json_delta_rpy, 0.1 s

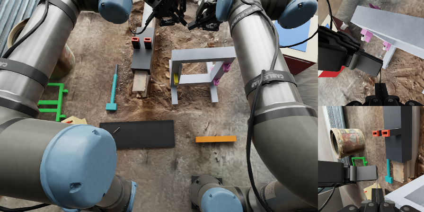R 608 -119 332, -12 83 -54, -11 -55 -83, 2. L 633 -91 323, 2 -64 -77, -53 64 -55, 2. Camera 159 -57 831, 27 6 -96, 8 -100 -4

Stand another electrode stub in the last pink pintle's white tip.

{"right": {"position": {"x": 0.9, "y": 0.1, "z": 1.6}, "rotation": {"roll": 0.2, "pitch": 0.0, "yaw": 0.0}, "grip": 0.00}, "left": {"position": {"x": 0.0, "y": 2.0, "z": 1.4}, "grip": 0.24}}
